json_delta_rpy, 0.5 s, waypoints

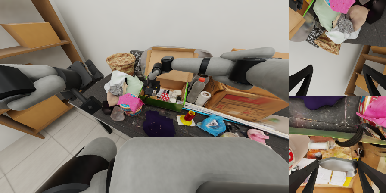R 493 19 104, -1 -1 -100, 23 97 -1, 70. L 325 267 324, 79 0 -61, -35 82 -46, 89. Base. Camera 63 60 508, 70 1 -71, 0 -100 -1

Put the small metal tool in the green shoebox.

{"right": {"position": {"x": 0.2, "y": 0.9, "z": -20.0}, "grip": 0.32}, "left": {"position": {"x": 0.0, "y": -0.2, "z": -0.5}, "rotation": {"roll": -0.1, "pitch": 0.1, "yaw": 0.0}}}
